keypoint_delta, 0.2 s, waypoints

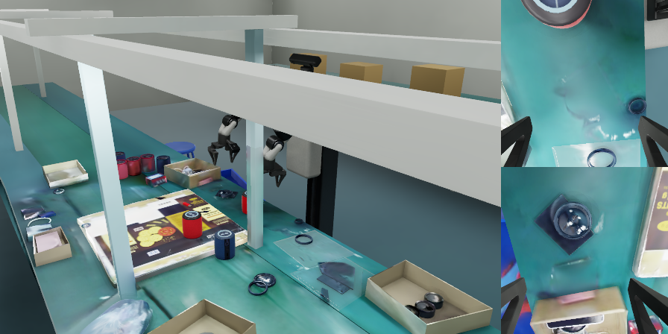R -127 685 1949, -5 100 -2, -83 -5 -56, 90. L 72 702 1684, 0 99 11, 90 -5 44, 89. Camera 859, 0 34 94, 100 0 0

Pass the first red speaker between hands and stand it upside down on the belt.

L443520527504494511484486581
